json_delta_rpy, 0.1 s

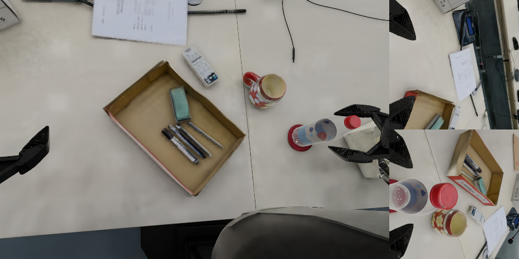R 262 -253 136, 26 72 -64, 94 -34 0, 92. L 271 454 226, 77 -29 -56, -36 -93 -1, 92. Camera 152 202 706, 19 -15 -97, -3 -99 15

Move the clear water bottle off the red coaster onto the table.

{"right": {"rotation": {"roll": 0.1, "pitch": 0.1, "yaw": 0.0}, "grip": 0.57}}
